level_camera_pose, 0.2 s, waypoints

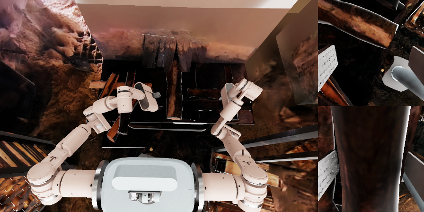R 437 1103 386, 3 100 1, 6 0 -100, 74. L 1 944 350, 45 88 17, 36 0 -93, 82. Camera 1238, 1 95 32, 100 -1 0
R609776347503600501506500400074 L500736337545588517536500407082

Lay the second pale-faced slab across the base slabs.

R625777340509600499498499400033
